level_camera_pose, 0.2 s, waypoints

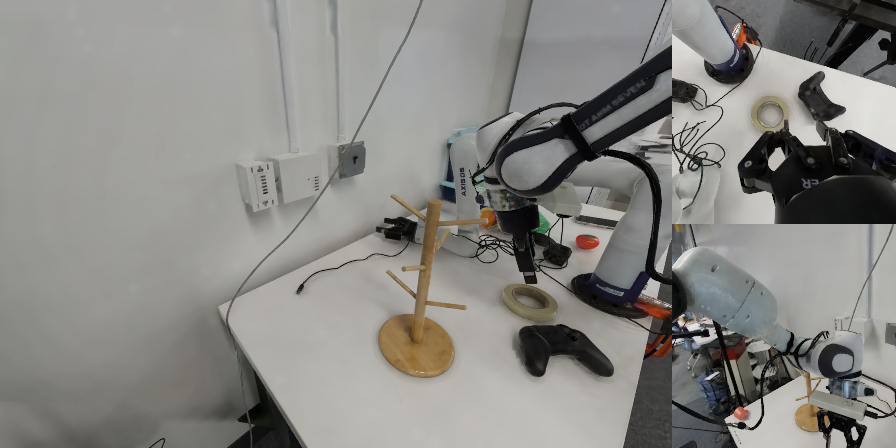R 423 382 497, 34 92 -20, -52 1 -85, 52. Camera 525, -1 44 90, 100 3 0
R606595374534592480448501415052

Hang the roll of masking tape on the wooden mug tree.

R608602378534592482452500412053
